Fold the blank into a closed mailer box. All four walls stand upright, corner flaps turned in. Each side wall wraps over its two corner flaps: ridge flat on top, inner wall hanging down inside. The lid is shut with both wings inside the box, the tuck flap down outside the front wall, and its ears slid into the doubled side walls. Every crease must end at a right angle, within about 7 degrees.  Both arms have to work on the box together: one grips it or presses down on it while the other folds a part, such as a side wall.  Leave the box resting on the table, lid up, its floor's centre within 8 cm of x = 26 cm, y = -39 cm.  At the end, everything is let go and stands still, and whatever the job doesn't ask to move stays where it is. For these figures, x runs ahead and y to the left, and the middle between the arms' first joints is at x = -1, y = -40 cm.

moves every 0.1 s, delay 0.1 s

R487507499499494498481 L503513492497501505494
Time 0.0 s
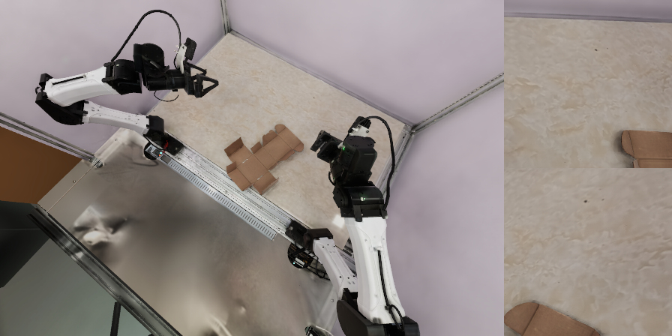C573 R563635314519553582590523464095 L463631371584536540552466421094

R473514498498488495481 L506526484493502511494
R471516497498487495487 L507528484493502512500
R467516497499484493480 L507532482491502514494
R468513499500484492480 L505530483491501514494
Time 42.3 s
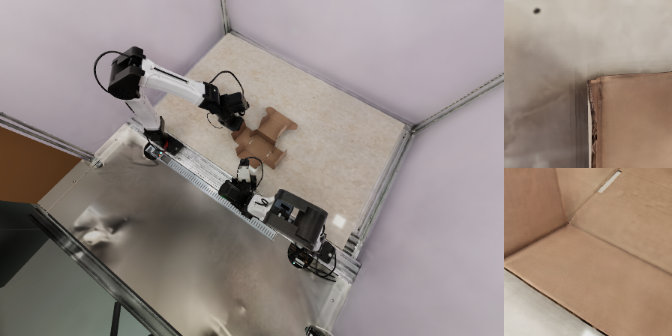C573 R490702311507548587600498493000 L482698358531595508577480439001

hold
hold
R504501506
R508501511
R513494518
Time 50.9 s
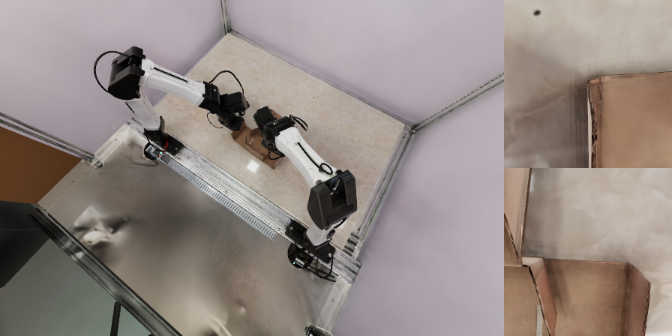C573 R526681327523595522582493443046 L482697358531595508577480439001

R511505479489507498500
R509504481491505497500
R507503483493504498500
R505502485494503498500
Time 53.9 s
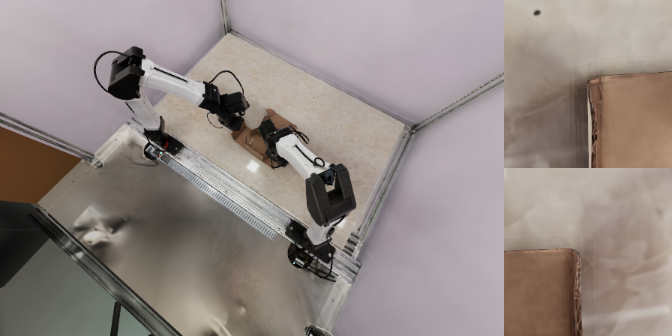C573 R531697319525596511577487438039 L482697358531595508577480439001

R500499502502498502485
R500499502
R500498502
R500496502
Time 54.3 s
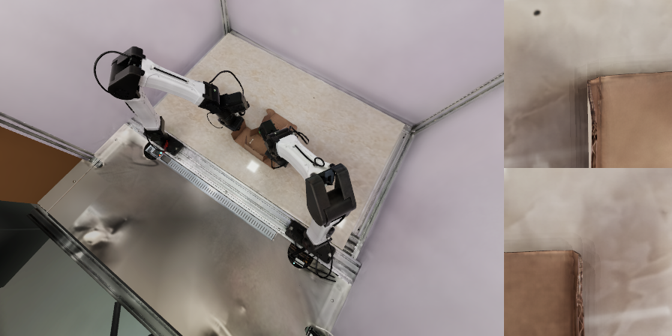C573 R531698319525596511578487439020 L482697358531595508577480439001

R499495502502499501480
R499495501501500501480
R499497501500500500491
hold
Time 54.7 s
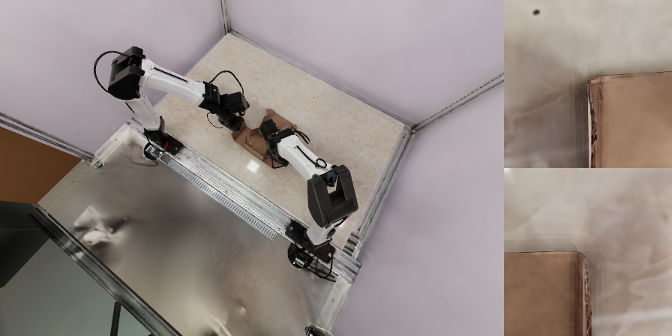C573 R531697319523596512578489439001 L482697358531595508577480439001

hold
hold
hold
hold
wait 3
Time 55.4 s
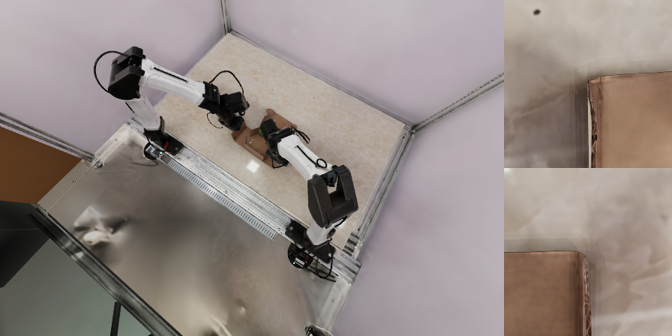C573 R531696320523596512578489439001 L482697358531595508577480440001

hold
R500502500
R501502500
R501502500
R501502500
R500502500
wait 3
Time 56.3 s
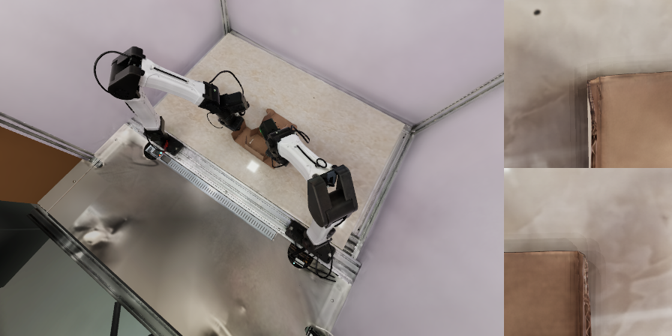C573 R531696320523596512578489439001 L482697358531595508577480440001

L501496500500499500500
L502491499
L504486498500499499500
L505480496
R501496499504500505500 L507478495499499498500
R502491498508500510500 L508478494
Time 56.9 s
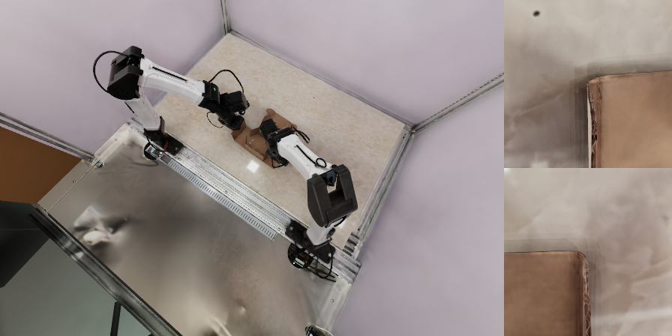C573 R531696320523596512578489439001 L482695358531595508577480440001

R502488497510500513500 L507483495
R500482499512499516500 L506487495
R498481502512499516500 L504491497
R497488501510499514500 L503492497
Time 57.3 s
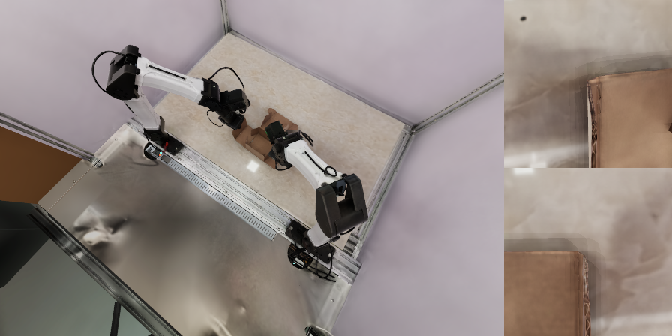C573 R532694318515597519578500438001 L483693357532595507576479439001

R496490502510499514500 L504492497
R495489502511499515500 L504492497
R496489503510499513500 L504492497
R495489504508499511500 L503494498
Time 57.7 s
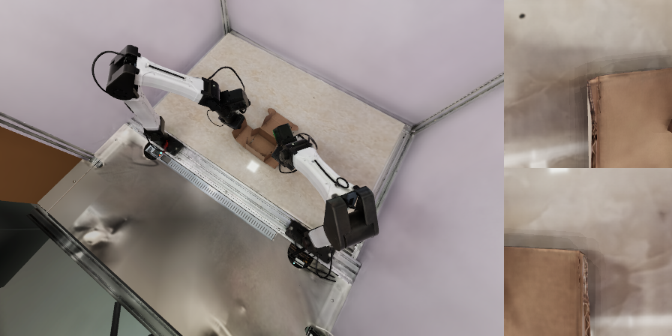C573 R533692318505596527578513438001 L483692356531595507577479439001

R494492504506499508500 L502497499
R495496503504499506500
R496497501503500505500
R496496501503500504500
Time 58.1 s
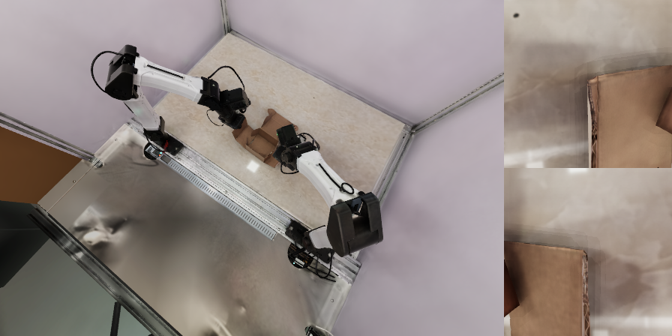C573 R532691318501595530577519439001 L484691356532594507577479440001

R497496501503500504500
R497496501502500503500
R498498501
hold
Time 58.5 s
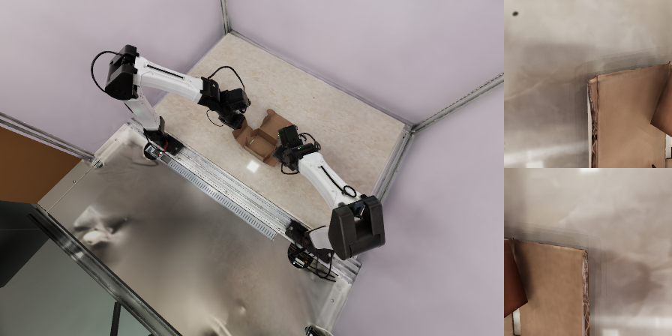C573 R532690319497595532577523440001 L484691356532595507577479440001

hold
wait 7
R500501500500500500519 L501500501500499500519
R500501500500500500519 L501500501500499500519
R500501500500500499516 L501500501500499500515
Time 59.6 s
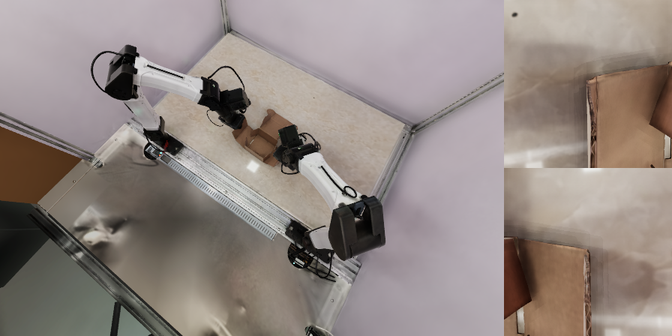C573 R531690319496594533577524440010 L484690356533594507577478440011

L498502501
R502501499 L496504500
R503501499 L496504500
R501495499503500504500 L498499498496500496500
R499489500508500510500 L500494495491500491500
R497483501512500515500 L502490492488500485500
